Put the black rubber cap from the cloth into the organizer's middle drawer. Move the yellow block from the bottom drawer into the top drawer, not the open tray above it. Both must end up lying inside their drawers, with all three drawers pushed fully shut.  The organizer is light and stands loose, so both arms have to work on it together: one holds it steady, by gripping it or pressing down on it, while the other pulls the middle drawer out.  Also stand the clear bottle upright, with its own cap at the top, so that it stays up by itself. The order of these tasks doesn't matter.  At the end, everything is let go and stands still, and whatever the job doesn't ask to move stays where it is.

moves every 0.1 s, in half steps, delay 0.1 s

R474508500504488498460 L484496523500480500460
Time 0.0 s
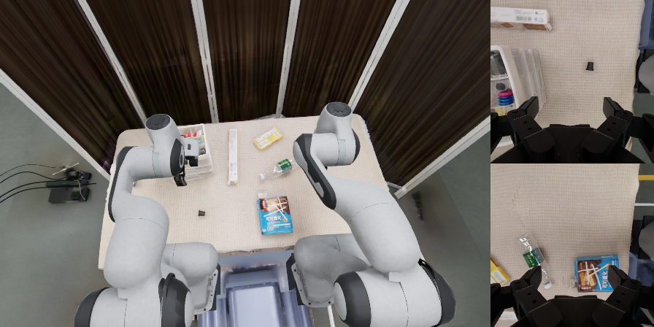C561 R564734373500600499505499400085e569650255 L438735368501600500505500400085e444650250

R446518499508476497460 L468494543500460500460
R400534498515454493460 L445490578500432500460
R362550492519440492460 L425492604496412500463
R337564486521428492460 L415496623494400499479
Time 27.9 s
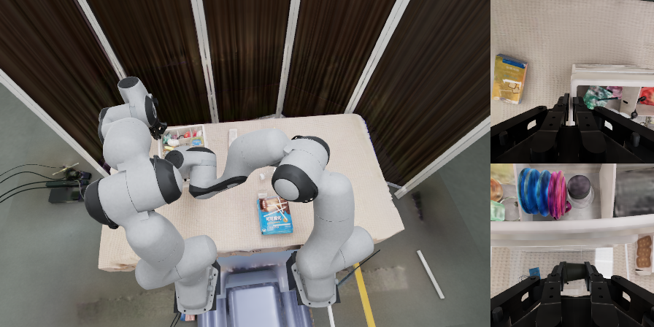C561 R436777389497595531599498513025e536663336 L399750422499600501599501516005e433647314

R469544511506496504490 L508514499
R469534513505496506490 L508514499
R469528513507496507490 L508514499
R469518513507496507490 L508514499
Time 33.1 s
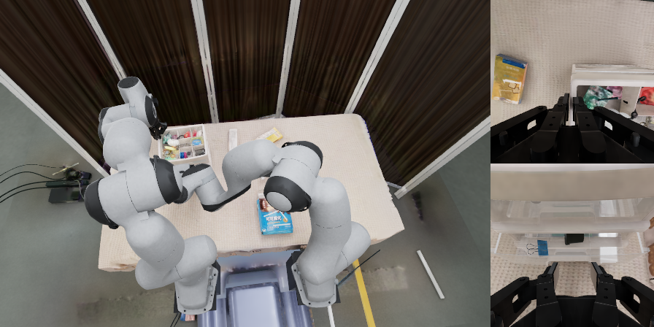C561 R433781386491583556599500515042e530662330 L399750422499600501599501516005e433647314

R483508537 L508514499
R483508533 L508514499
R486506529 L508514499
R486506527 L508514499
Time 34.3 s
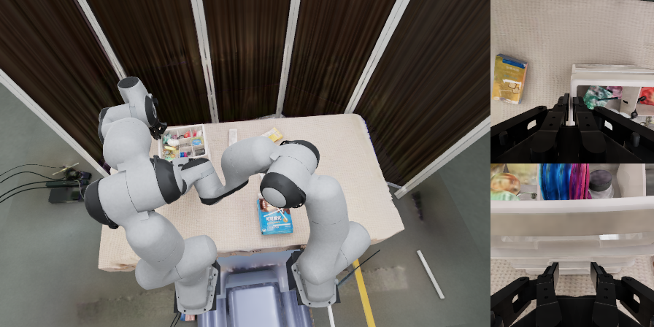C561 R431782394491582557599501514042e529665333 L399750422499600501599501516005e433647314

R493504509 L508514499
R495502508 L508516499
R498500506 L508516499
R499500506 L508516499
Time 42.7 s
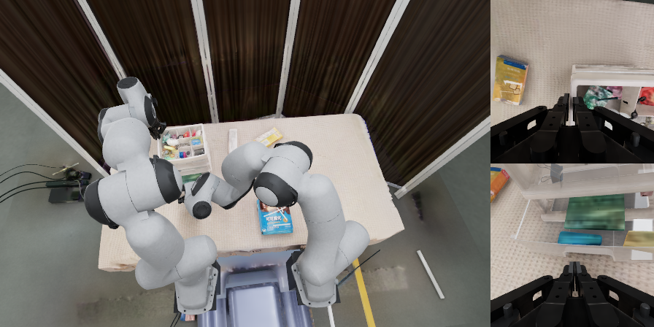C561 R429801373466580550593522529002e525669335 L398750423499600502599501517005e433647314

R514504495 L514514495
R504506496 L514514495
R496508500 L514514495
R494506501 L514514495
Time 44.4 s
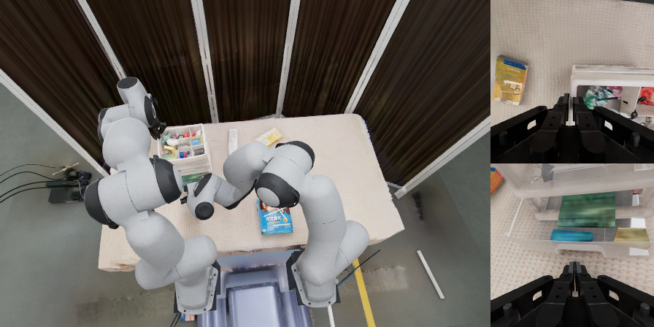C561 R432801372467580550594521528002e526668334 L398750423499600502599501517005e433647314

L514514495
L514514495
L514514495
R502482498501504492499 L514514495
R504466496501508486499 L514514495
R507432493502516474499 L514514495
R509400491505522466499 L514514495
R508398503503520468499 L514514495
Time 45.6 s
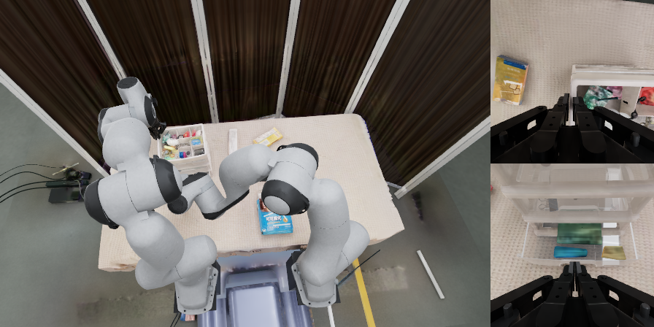C561 R430785375489585552598502518002e528662328 L398750423499600502599501517005e433647314

R509536539492504495499 L514514495
R503554514492504497499 L514514495
R496560498494502498499 L514514495
R494546481 L514514495
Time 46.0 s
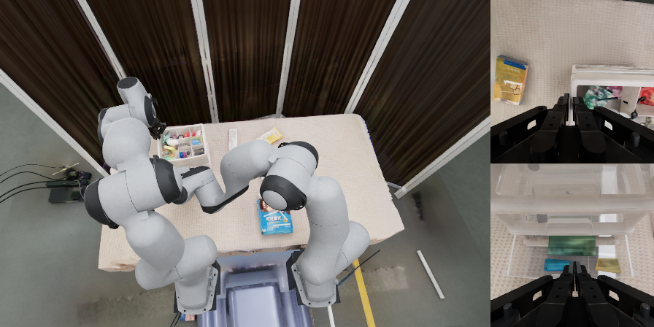C561 R432788382492586550599500516002e528664332 L398750423499600502599501517005e433647314

R492528475 L514514495
R495512463 L514514495
R500502452 L514514495
R504500452 L514514495
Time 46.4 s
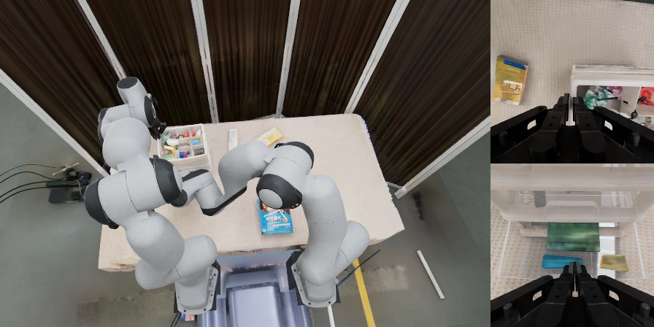C561 R432793379492587549599499517002e526667333 L398750423499600502599501517005e433647314

R512500455 L514514495
R517498461 L514514495
R521496464 L514514495
R521492466 L514514495
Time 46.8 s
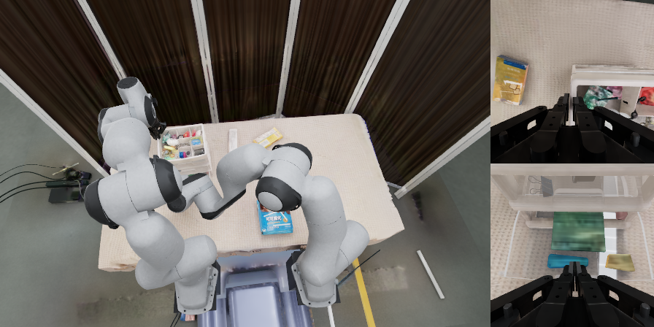C561 R430794375492587549599500517002e525666332 L398750423499600502599501517005e433647314

R521488470 L514514495
R520478476 L514514495
R518470481 L514514495
R517448491502504502499 L514514495
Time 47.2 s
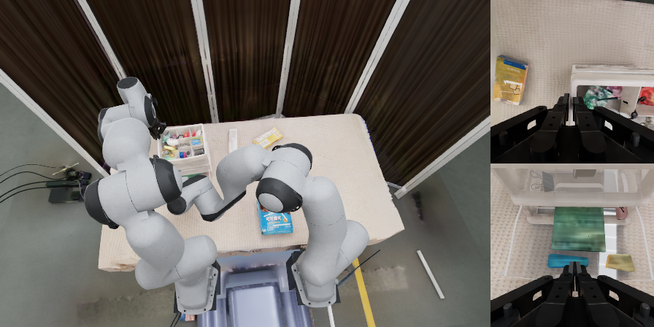C561 R431793373491587549598500518002e525665331 L398750423499600502599501517005e433647314

R518432500502502504499 L514514495
R516416529503496516499 L514514495
R513408555502488524499 L514514495
R516410574503484530499 L514514495
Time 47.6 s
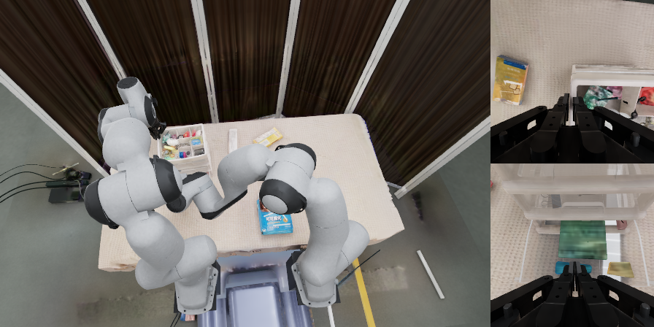C561 R428785375486585550598505519002e528663329 L398750423499600502599501517005e433647314

R517416584505482531499 L514514495
R518440568504486522499 L514514495
R512462545501492516499 L514514495
R504478528499496508499 L514514495
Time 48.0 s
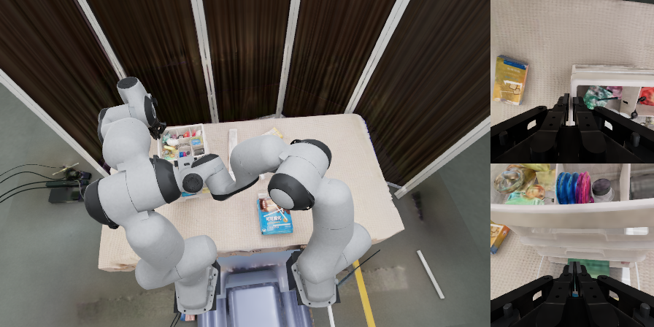C561 R429774389470581550594519527002e534659330 L398750423499600502599501517005e433647314

R492486521 L514514495
R486488521 L514514495
R482492521 L514514495
R482498523 L514514495
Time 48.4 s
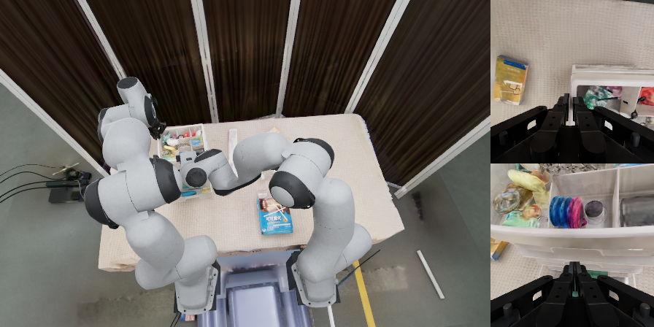C561 R429772393468580551594520528002e536660331 L398750423499600502599501517005e433647314

R482502523 L514514495
R480504518 L514514495
R479504514 L514514495
R475502506 L514514495
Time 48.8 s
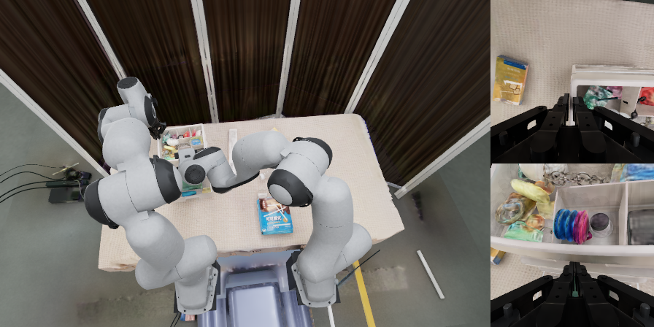C561 R427772396467580551594520529002e535661333 L398750423499600502599501517005e433647314

R474502502 L514514495
R472500496 L514514495
R470500493 L514514495
R476500494 L514514495
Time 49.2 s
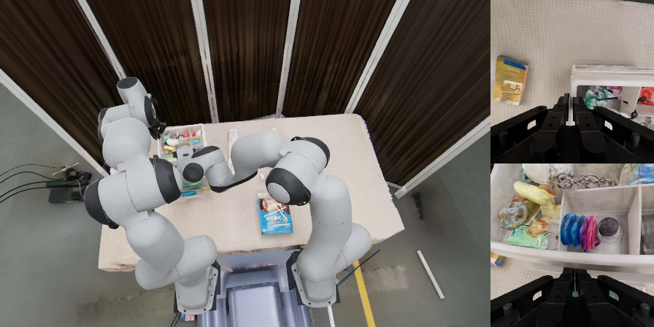C561 R424772397466580550593521529002e534662334 L398750423499600502599501517005e433647314

R482500495 L514514495
R488500495 L514514495
R490500495 L514514495
R490500495 L514514495
R490500495 L514514495
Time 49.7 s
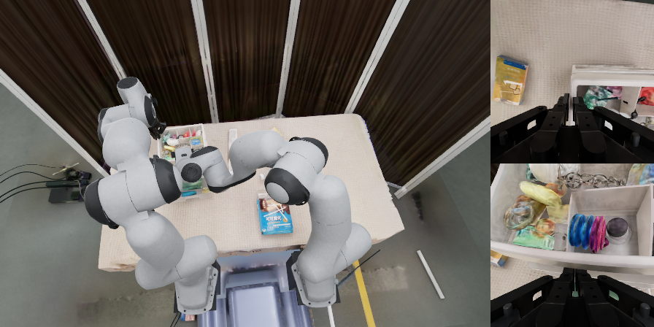C561 R423772397466580550593521529002e533663334 L398750423499600502599501517005e433647314

R490500495 L514514495
R490500495 L514514495
R490500495 L514514495
R490500495 L514514495
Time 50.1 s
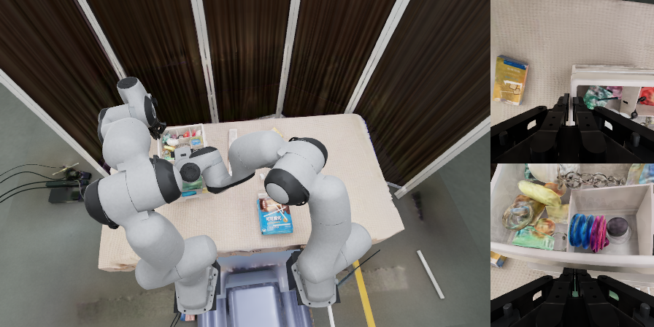C561 R423772397467580550594521528002e533663334 L398750423499600502599501517005e433647314

R490500495 L514514495
R490500495 L514514495
R490500495 L514514495
R493498489 L514514495
R493498483 L514514495
R496496478 L514514495
R497496470 L514514495
R499496460 L514514495
R500496450 L514514495
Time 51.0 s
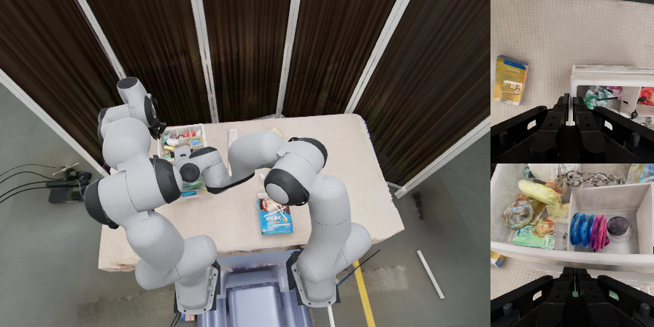C561 R423772397468580550594520528002e533663334 L398750423499600502599501517005e433647314

R503496440 L514514495
R509494439 L514514495
R510494435 L516514495
R512494435 L514514495
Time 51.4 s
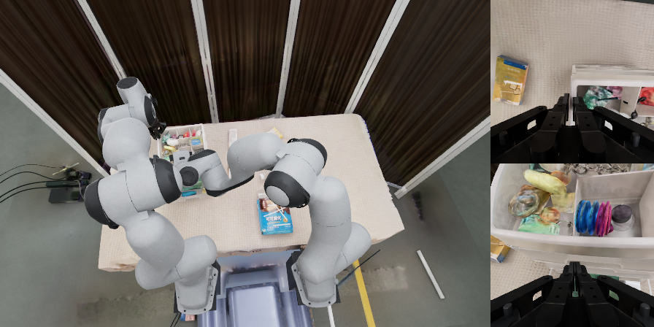C561 R423773393468581550594519528002e532662332 L398750423499600502599501517005e433647314

R512494435 L514514495
R512494435 L514514495
R511494437 L514514495
R511494437 L514514495
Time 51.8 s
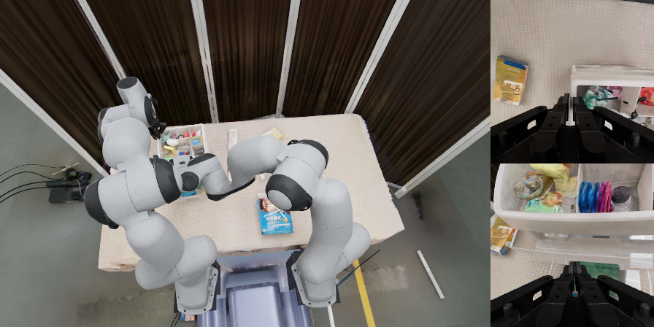C561 R423773387469581549594520528002e533660330 L398750423499600502599501517005e433647314

R511494439 L514514495
R511494441 L514514495
R514494449 L514514495
R516494457 L514514495
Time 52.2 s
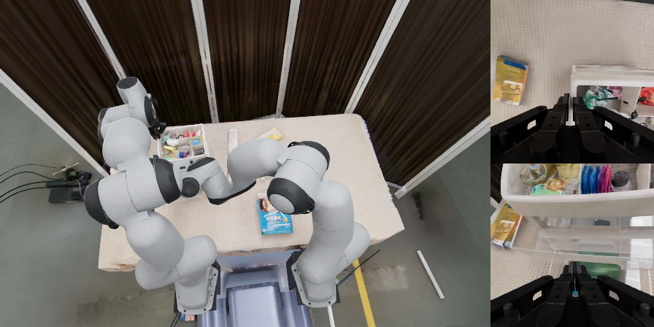C561 R424773382468581549594520528002e533658327 L398750423499600502599501517005e433647314

R519494465 L514514495
R522494472 L514514495
R526494474 L514514495
R530492476 L514514495
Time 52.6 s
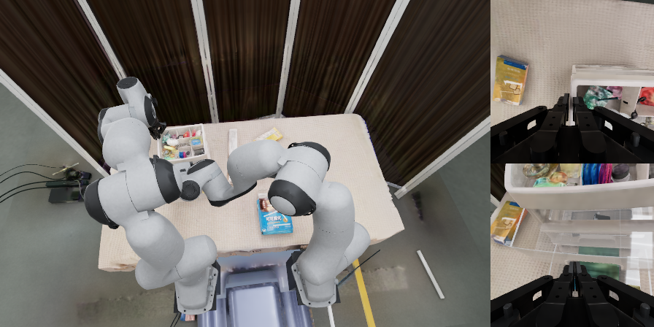C561 R425773380468581549594520528002e533658326 L398750423499600502599501517005e433647314

R534490473 L514514495
R541486469 L514514495
R543482469 L514514495
R543480469 L514514495
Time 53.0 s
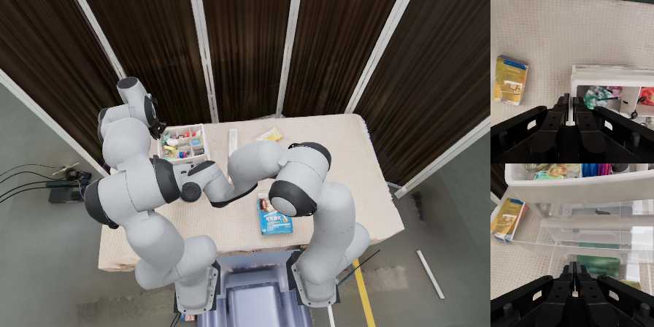C561 R425773377468581549594520529002e534657325 L398750423499600502599501517005e433647314

R538482475 L514514495
R536484481 L514514495
R531488485 L514514495
R529490486 L514514495
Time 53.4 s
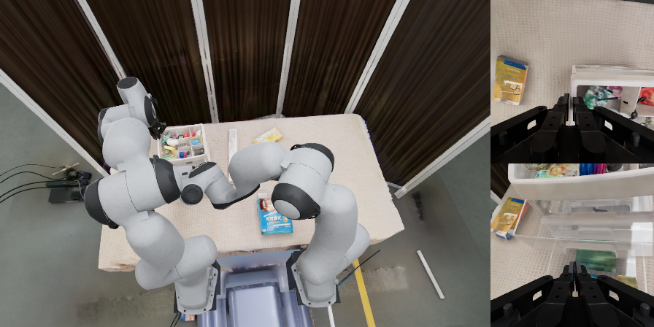C561 R427772376468581549594520529002e535655323 L398750423499600502599501517005e433647314

R529492488 L514514495
R527492488 L514514495
R527492490 L514514495
R522492496 L514514495
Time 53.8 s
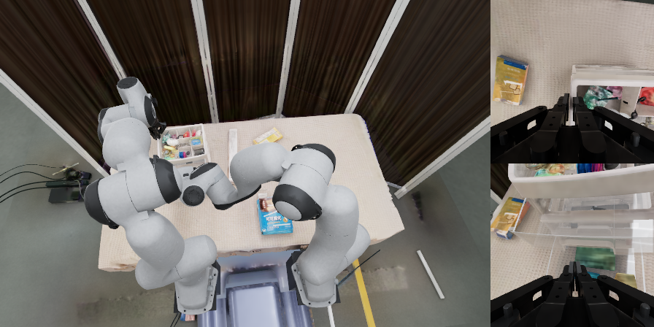C561 R428771374467581549594521529002e536655322 L398750423499600502599501517005e433647314

R516494501 L514514495
R508498505 L514514495
R500502504 L514514495
R494504503 L514514495
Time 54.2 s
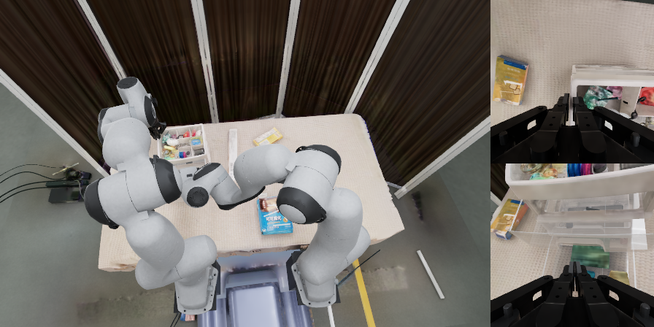C561 R431770374467580550594521528002e538653320 L398750423499600502599501517005e433647314

R492506501 L514514495
R492506501 L514514495
R492506501 L514514495
R492506501 L514514495
R492506501 L514514495
R492506501 L514514495
R492504501 L514514495
R492502501 L514514495
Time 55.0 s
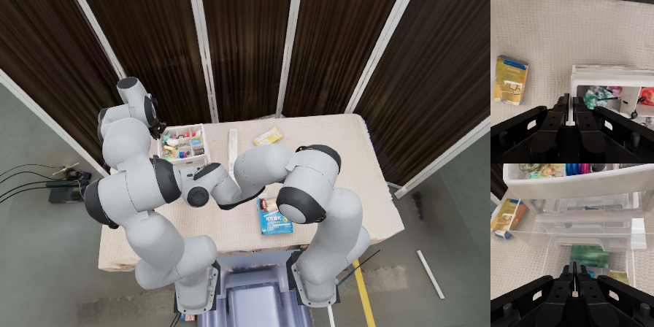C561 R431771374467580550594521528002e538653320 L398750423499600502599501517005e433647314

R492498501 L514514495
R494498501 L514514495
R496498502 L514514495
L514514495
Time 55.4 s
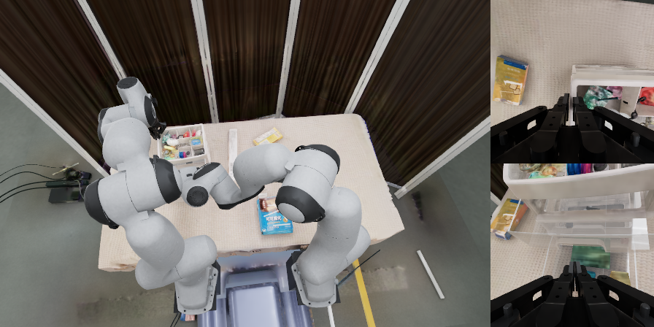C561 R431771374467580549594521528002e537653321 L398750423499600502599501517005e433647314

L514514495
L514514495
L514514495
R527516494498510482499 L514514495
R551530490495520465499 L514514495
R579554487490522453499 L514514495
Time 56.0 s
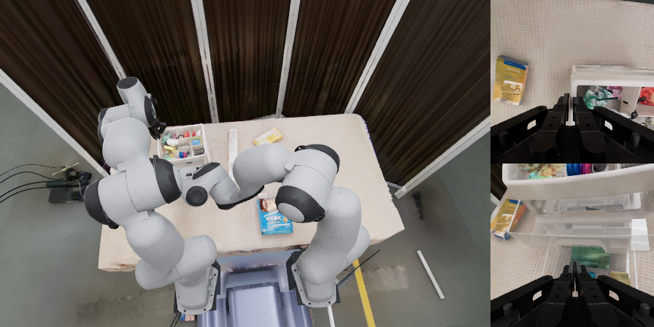C561 R431771375470581550595519526002e537654321 L398750423499600502599501517005e433647314

R596572480484520448499 L514514495
R594576482483514458499 L514514495
R590576485483508468499 L514514495
R565552489486506479499 L514514495
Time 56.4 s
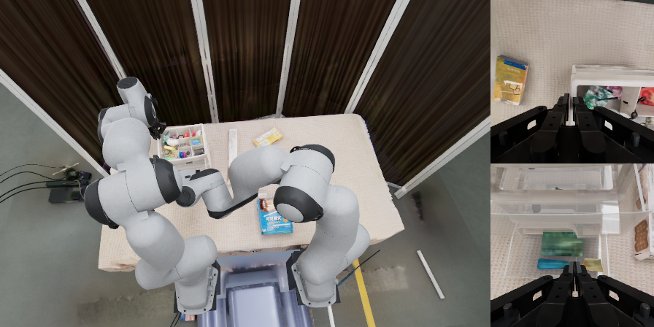C561 R441780373492588547599500517002e535655322 L398750423499600502599501517005e433647314

R549530492489504485499 L514514495
R535510495495504490499 L514514495
R528500496497504492499 L514514495
R527498494497504494499 L514514495
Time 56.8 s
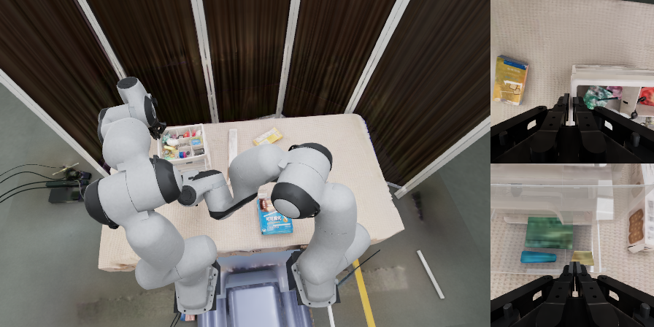C561 R445786373496590544599496516002e534656324 L398750423499600502599501517005e433647314

R527498494497504494499 L514514495
R522496496499502494499 L514514495
R518496496 L514514495
R514494497 L514514495
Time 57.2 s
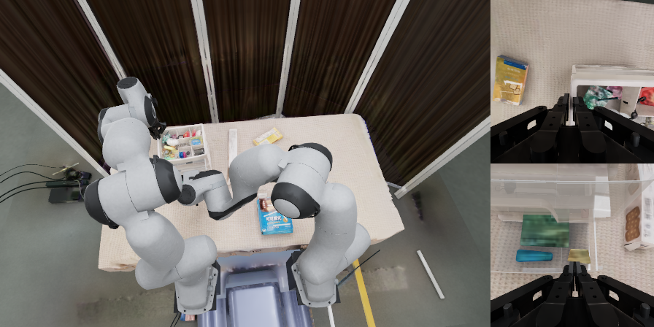C561 R447786373499591542599494515002e535656324 L398750423499600502599501517005e433647314

R510492497 L514514495
R506492499 L514514495
R502494500 L514514495
L514514495
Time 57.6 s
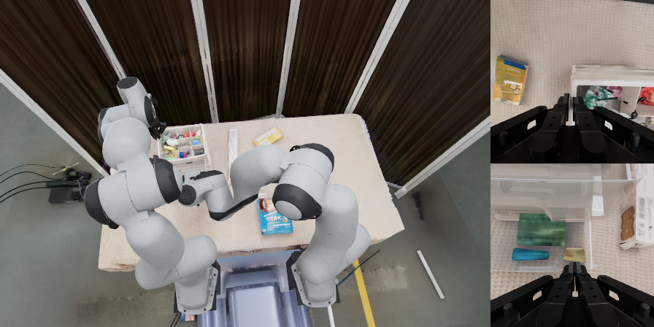C561 R448785372500590543599493515002e535655323 L398750423499600502599501517005e433647314

L514514495
R498504500 L514514495
R498504500 L514514495
R498504500 L514514495
R496504500 L514514495
R496504500 L514514495
R496504500 L514514495
R496504500 L514514495
R481504510501500506499 L514514495
R466504521503500510499 L514514495
R453510530507500515499 L514514495
R443516539508500519499 L514514495
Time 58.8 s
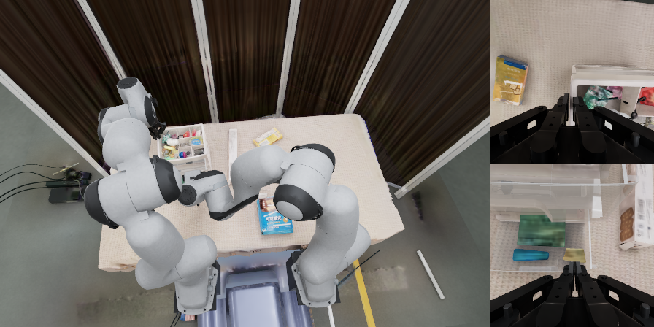C561 R448784373499590543599494515002e535655323 L398750423499600502599501517005e433647314

R449532536507500515499 L514514495
R458546525503500510499 L514514495
R465552513503500508499 L514514495
R467550507503500508499 L514514495
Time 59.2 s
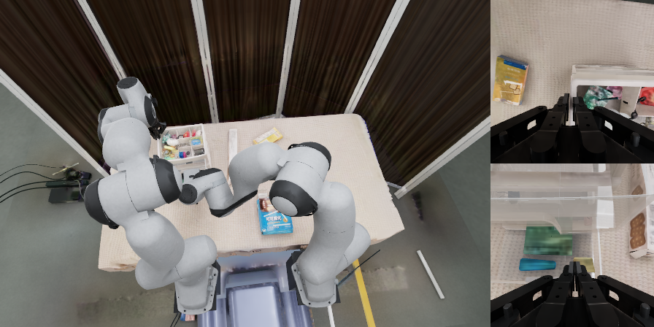C561 R444787376496589545599497515002e533658326 L398750423499600502599501517005e433647314

R472536502503500506499 L514514495
R474522498503500506499 L514514495
R476510496505498506499 L514514495
R478504494505498506499 L514514495
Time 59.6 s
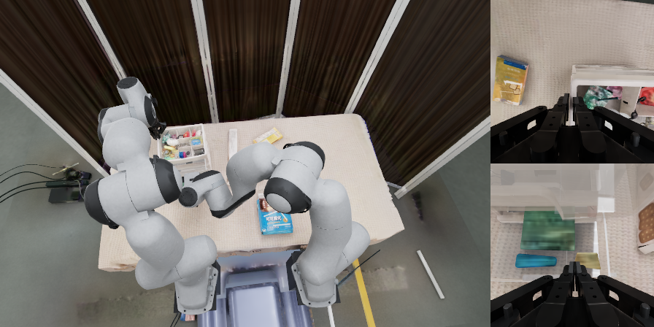C561 R444793375496590544599498515002e531660328 L398750423499600502599501517005e433647314

R483502493505500506499 L514514495
R485502491505500506499 L514514495
R489500489505500506499 L514514495
R491498489506500504499 L514514495
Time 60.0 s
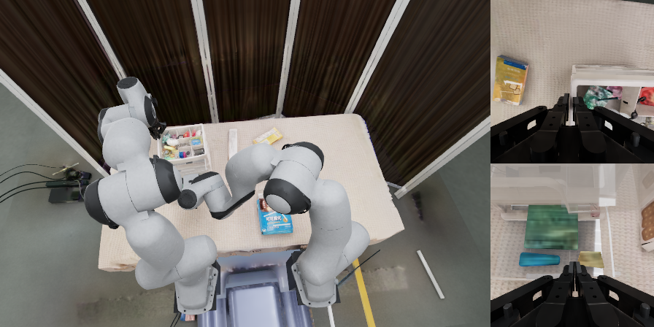C561 R443793373495589545599498515002e530660328 L398750423499600502599501517005e433647314

R493490491504500504499 L514514495
R494482496504500504499 L514514495
R498462496 L514514495
R499446494 L514514495
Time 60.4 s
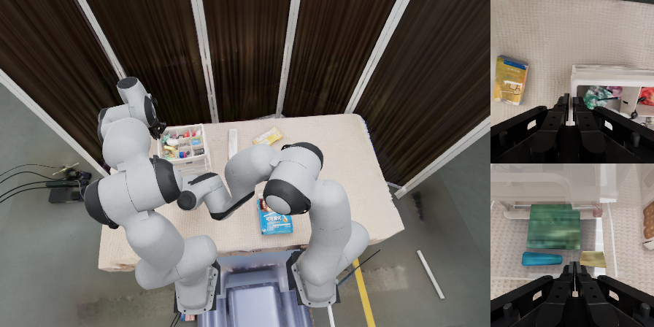C561 R442793372494589545599499515002e530660327 L398750423499600502599501517005e433647314

R504446480496500502499 L514514495
R513452469492500501499 L514514495
R516466475494500499499 L514514495
R517480485 L514514495
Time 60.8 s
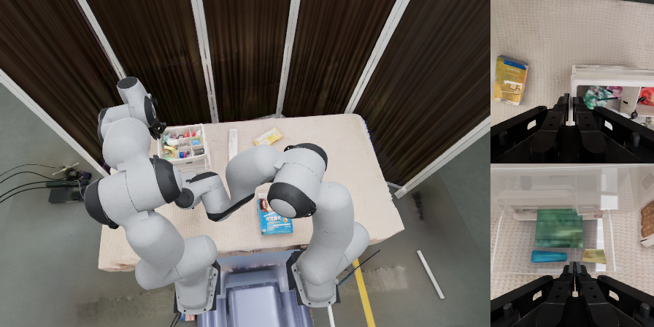C561 R441787370494590542599500515002e532658325 L398750423499600502599501517005e433647314

R515490493 L514514495
R510496497 L514514495
R506496499 L514514495
R504494498 L514514495
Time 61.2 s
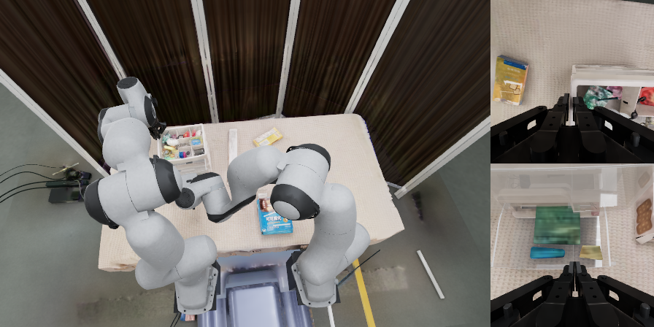C561 R442786368494591542599500515002e534656323 L398750423499600502599501517005e433647314

R504492498 L514514495
R502492498 L514514495
R502494498 L514514495
L514514495
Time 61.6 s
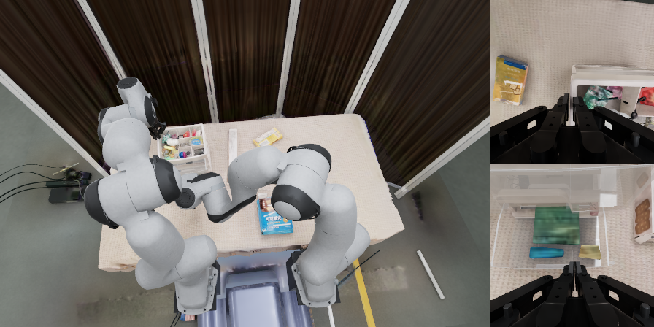C561 R443785368494591542599500515002e534656323 L398750423499600502599501517005e433647314

L514514495
L514514495
L514514495
L514514495
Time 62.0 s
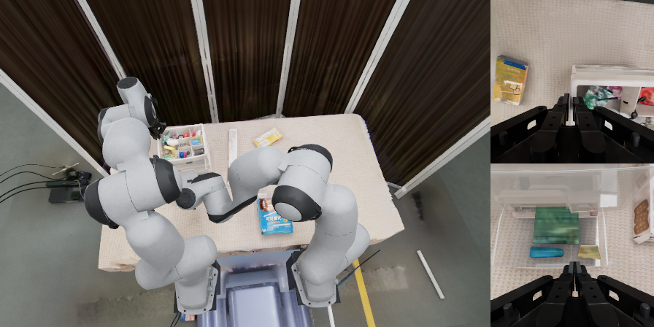C561 R443785368494591542599500515002e534655322 L398750423499600502599501517005e433647314

L514514495
L514514495
L514514495
L514514495
L514514495
R495502516 L514514495
R490502527 L514514495
R482502545498498500499 L514514495
R471502558 L514514495
R467512557496500500499 L514514495
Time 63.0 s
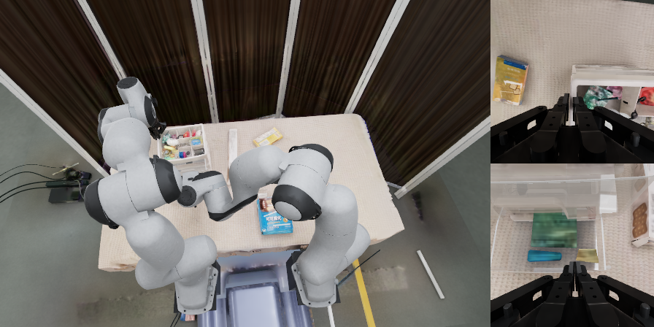C561 R443784371494591542599500515002e535656323 L398750423499600502599501517005e433647314

R464526551 L514514495
R469542536 L514514495
R474550522 L514514495
R477554514 L514514495
